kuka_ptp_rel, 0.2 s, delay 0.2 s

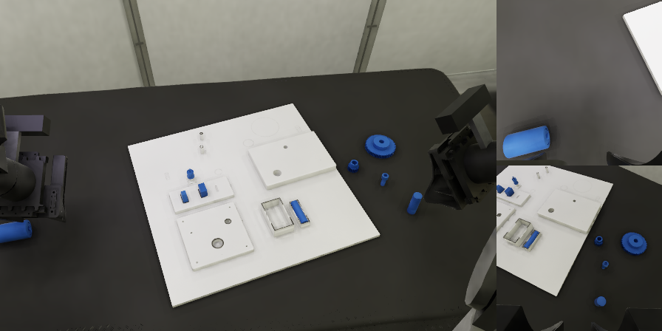R joints -39 87 67 -56 -43 -68, 283 -374 125, 57 41 -71, 57 -82 -1, 31. L joints 5 99 70 -33 7 13, 382 272 72, 48 -9 -87, -17 -99 0, 70. Camera -121 -5 711, 66 -10 -75, -16 -99 -1

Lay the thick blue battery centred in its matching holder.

R: GRIP(31.1)
L: PTP_REL {A1 2.60, A2 1.38, A3 1.75, A4 -0.86, A5 -0.32, A6 -0.48}
L: GRIP(71.1)
